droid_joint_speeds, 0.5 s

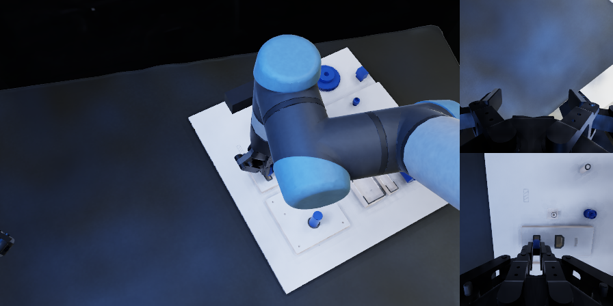R joints -182 -82 128 -135 -90 -17, 435 -132 61, 0 0 -100, 26 -96 0, 9. L joints -205 -116 115 -89 -91 19, 334 241 304, -1 -1 -100, -68 -73 1, 85. Camera 148 -1 748, 43 -9 -90, -21 -98 0

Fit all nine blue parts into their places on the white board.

[0.00, 0.02, 0.01, -0.03, 0.00, 0.00, 1.00, 0.00, 0.00, 0.00, 0.00, 0.00, 0.00, 0.00]
